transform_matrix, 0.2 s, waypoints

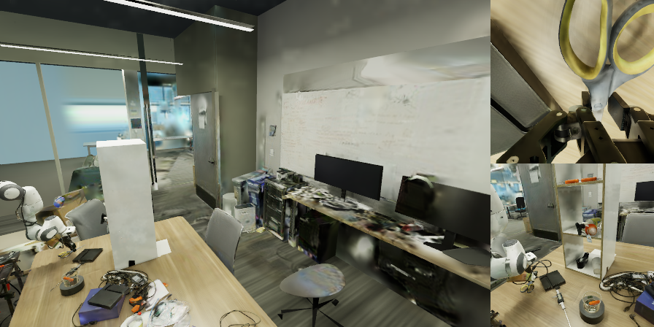R 499 294 45, 25 15 -96, -57 82 -2, 21. Camera 850 -1805 1152, 50 83 -24, 86 -51 0
matrix: -0.786 -0.566 0.248 0.499 -0.545 0.824 0.152 0.294 -0.290 -0.016 -0.957 0.045; gripper: 0.021

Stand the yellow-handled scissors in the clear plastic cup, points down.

matrix: -0.796 -0.567 0.214 0.486 -0.549 0.824 0.141 0.288 -0.256 -0.006 -0.967 0.067; gripper: 0.000
